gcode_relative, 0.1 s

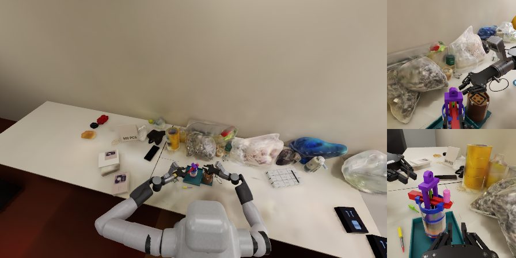R 508 -37 149, 47 84 -26, 87 -49 0, 16. L 456 104 209, 56 -74 -37, -80 -60 -1, 21. Camera -42 72 1269, 65 -1 -76, 0 -100 2

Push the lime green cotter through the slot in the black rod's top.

T1 G91 G1 X0.0 Y0.0 Z0.0 A0.0 B0.0 C0.0 S15.2
T2 G91 G1 X-2.1 Y8.8 Z-7.5 A0.6 B0.4 C-0.8 S20.6
